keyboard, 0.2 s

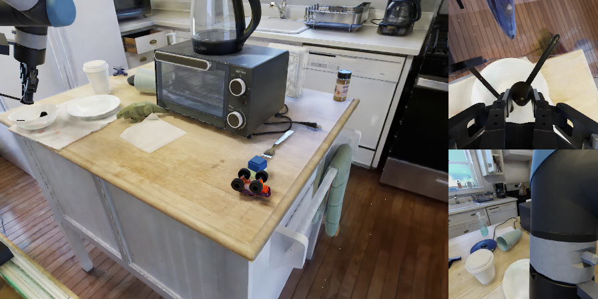R -604 314 807, -40 92 -6, -58 -20 79, 27. Camera 419, -1 55 84, 100 2 0

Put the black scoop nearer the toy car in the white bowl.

> f11 x27
